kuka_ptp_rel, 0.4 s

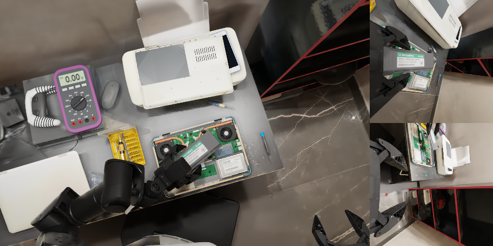R joints 32 -7 -59 -139 -2 44 79, 268 -429 197, 74 35 -57, 40 -92 -5, 92. L joints 0 28 -26 -145 63 79 44, 327 20 122, 57 -40 -72, -61 -79 -4, 74. Camera 287 20 1142, 14 5 -99, 25 -97 -2

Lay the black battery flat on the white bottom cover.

L: PTP_REL {A1 -4.21, A2 -0.37, A3 1.59, A4 0.89, A5 16.29, A6 1.96, A7 12.89}
L: GRIP(57.3)
